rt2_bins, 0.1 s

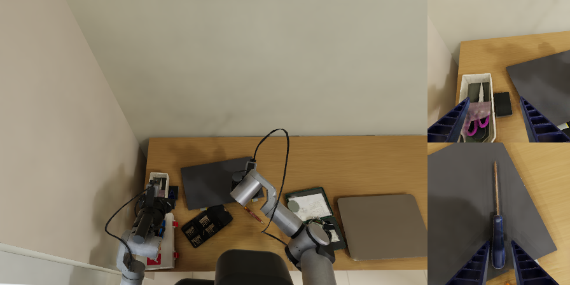R 481 -67 39, 36 -6 -93, -17 -99 0, 31. L 414 274 165, 84 -5 -54, -6 -100 0, 70. Camera 62 47 1297, 45 3 -89, 6 -100 0

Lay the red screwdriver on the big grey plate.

0 122 127 135 129 125 146 163 128 128 128 128 128 128 82
